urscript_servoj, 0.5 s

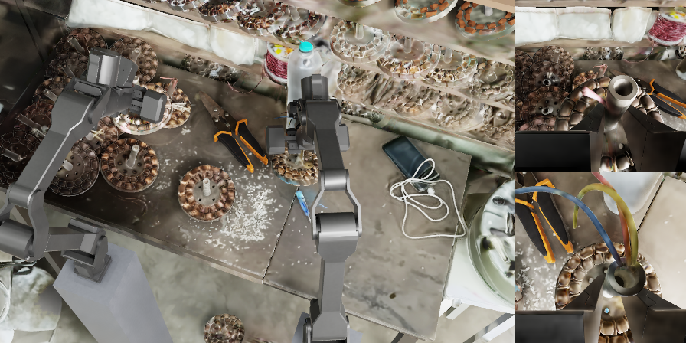R joints 23 111 93 -53 -6 -1, 401 -85 125, 26 23 -94, 44 -89 -10, 12. L joints 0 63 66 -45 0 1, 318 273 268, 74 0 -67, -1 -100 -1, 13. Camera -371 -259 1313, 49 18 -86, 35 -94 0
servoj([0.3965, 1.9345, 1.6291, -0.9329, -0.1114, -0.0190]) # right
rq_move(219) # right
servoj([-0.0025, 1.0910, 1.1528, -0.7915, 0.0008, 0.0119]) # left
rq_move(217) # left

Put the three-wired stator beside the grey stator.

servoj([0.3964, 1.9126, 1.6112, -0.9063, -0.1132, -0.0181]) # right
rq_move(255) # right
rq_move(255) # left
